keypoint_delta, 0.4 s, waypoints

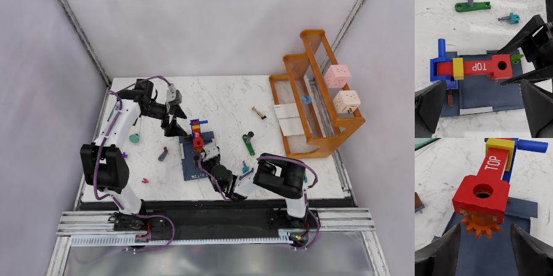R -36 855 432, -42 4 91, 91 -2 42, 56. L -98 732 485, 91 41 0, 7 -15 -99, 85. Camera 953, -1 87 50, 100 1 0

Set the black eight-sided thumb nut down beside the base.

R501494500496492500505495502 L500500500500499496500501504
